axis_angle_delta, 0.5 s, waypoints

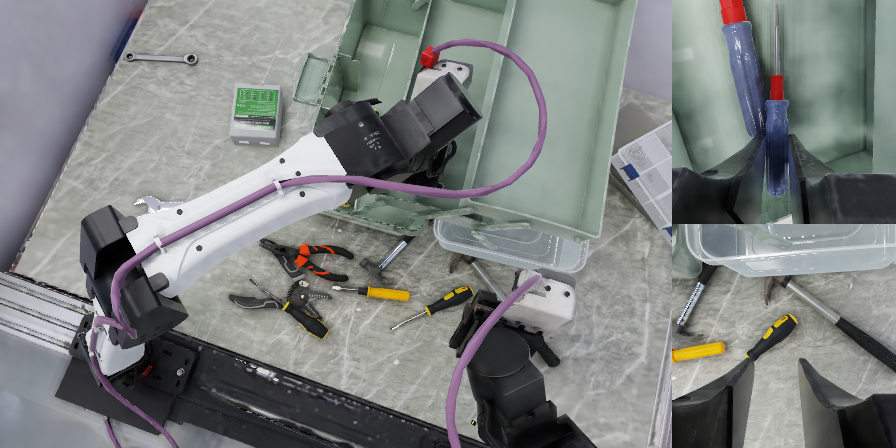R 235 -177 162, 76 3 -65, 4 -100 1, 32. L 402 -49 166, 50 -32 -81, -9 -94 32, 17. Camera 160 16 763, 20 6 -98, 33 -95 1

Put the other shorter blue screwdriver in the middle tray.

right position: 0.0 0.0 0.1; rotation: 0.69 -0.73 0.00 0.2; gripper: 3.3
left position: 0.8 -1.2 0.5; rotation: -0.46 -0.89 -0.01 4.3; gripper: 0.0
